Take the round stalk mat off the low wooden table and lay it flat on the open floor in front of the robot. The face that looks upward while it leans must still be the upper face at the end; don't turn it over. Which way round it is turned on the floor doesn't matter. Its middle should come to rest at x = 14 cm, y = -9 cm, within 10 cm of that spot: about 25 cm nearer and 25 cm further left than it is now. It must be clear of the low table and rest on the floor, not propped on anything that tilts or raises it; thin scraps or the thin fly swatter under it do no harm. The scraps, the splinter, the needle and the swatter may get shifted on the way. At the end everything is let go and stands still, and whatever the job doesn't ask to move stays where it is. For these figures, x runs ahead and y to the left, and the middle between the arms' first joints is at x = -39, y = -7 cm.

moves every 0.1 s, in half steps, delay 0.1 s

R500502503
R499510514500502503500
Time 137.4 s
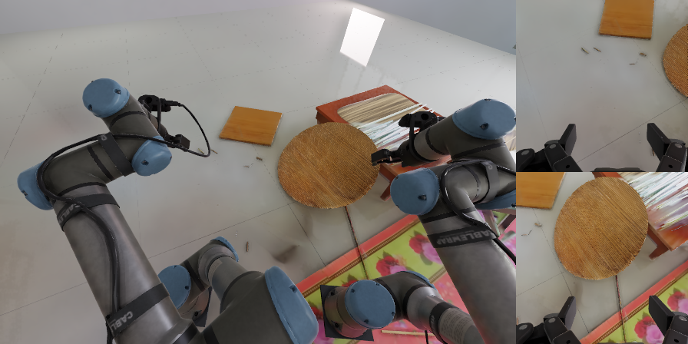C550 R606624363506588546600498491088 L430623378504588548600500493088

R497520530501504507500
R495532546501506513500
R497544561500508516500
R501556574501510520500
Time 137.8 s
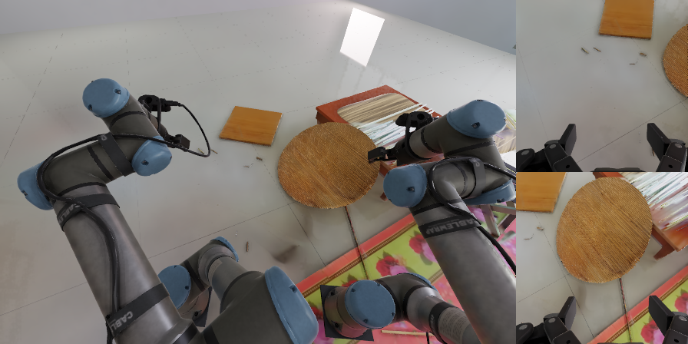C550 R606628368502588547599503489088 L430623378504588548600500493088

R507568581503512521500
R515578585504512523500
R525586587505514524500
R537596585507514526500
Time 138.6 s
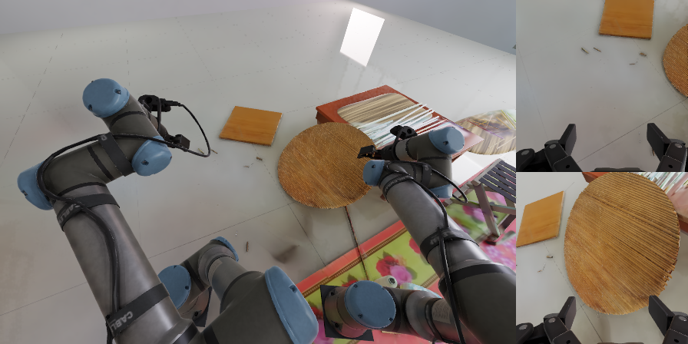C550 R616658397483582554590535475088 L430623378504588548600500493088

R575612522514514528500
R575608507515514527500
R573604492515514527500
R568598475517514525500
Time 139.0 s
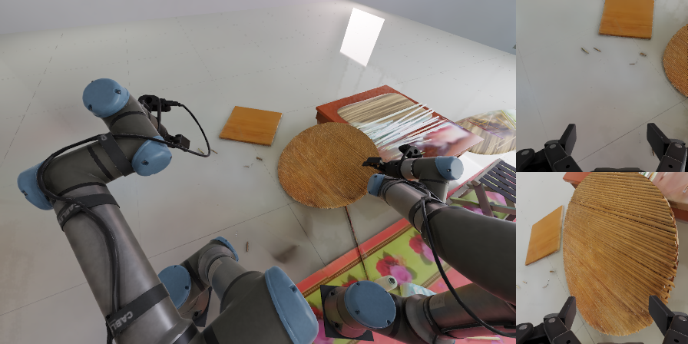C550 R629678401475573563581552472088 L430623378504588548600500493088

R563588463517512522500
R556580454517510520500
R546570449516508518500
R536560447513508515500
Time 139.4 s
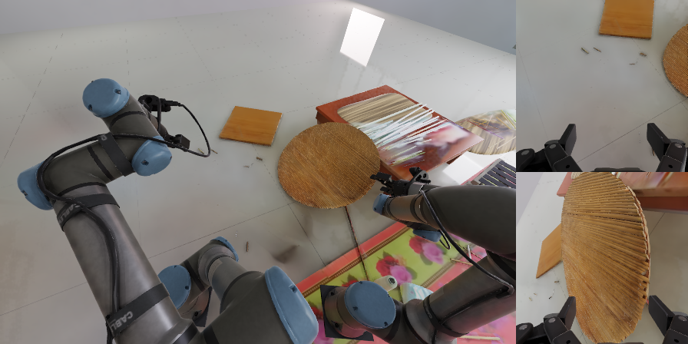C550 R640693394470562572570566473088 L430623378504588548600500493088

R529548448513508512500
R520538453512506511500
R514530458511504509500
R509522468507504508500
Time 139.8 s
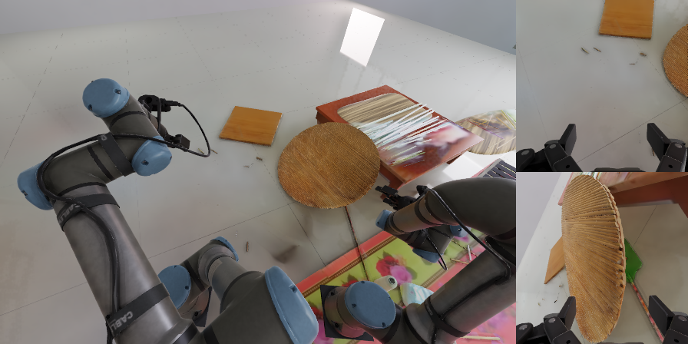C550 R645702385469554579564573475088 L430623378504588548600500493088

R506514479
R502506490
hold
hold
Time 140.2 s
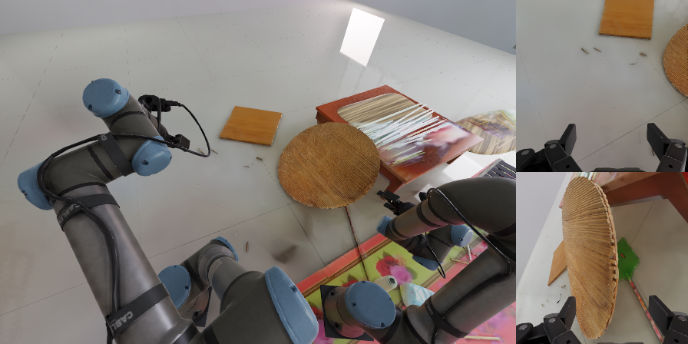C550 R646704382469551580562575476088 L430623378504588548600500493088

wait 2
R500502516504498502500
R499510554512496508500
R495526597523492514500
R478550618528486520500
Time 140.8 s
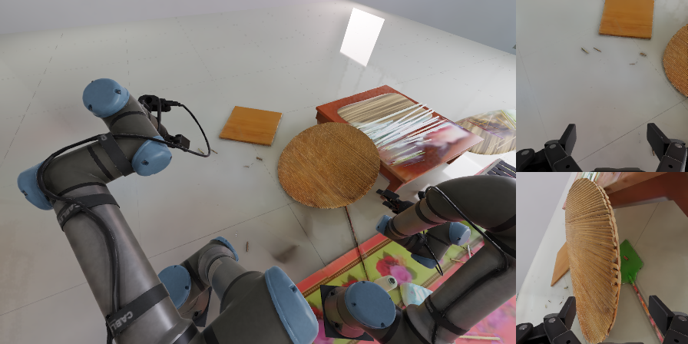C550 R646705387466546582560578481088 L430623378504588548600500493088

R460570606530482522500
R451578577523480520500
R460562543515486514500
R478532517507492508500
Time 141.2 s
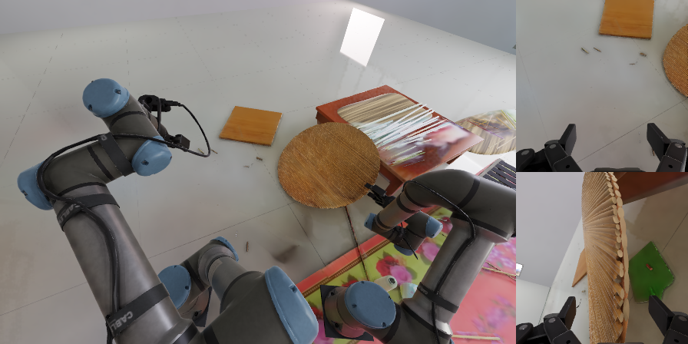C550 R640716404453528584551586500088 L430623378504588548600500493088

R493508504
hold
hold
hold
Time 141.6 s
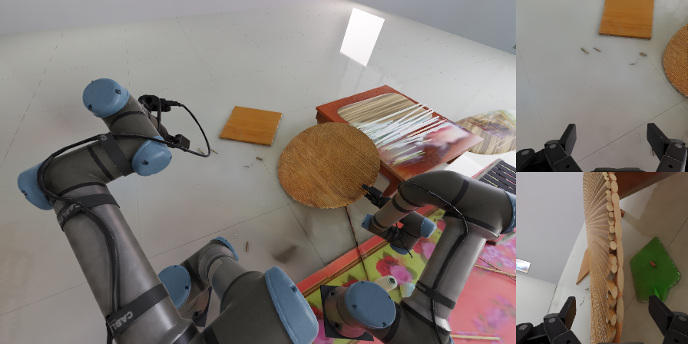C550 R638719405451525583549587503088 L430623378504588548600500493088

R500498503500500500460
R498496501500500500460
R500496500500500500460
R500496500500500500460
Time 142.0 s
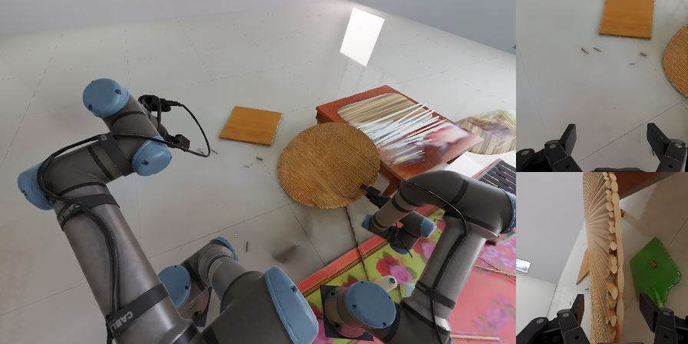C550 R638719405451525583549587502063 L430623378504588548600500493088

R500498500500500500460
R500498500500500500460
R500498500500500500471
R500498500500500500480
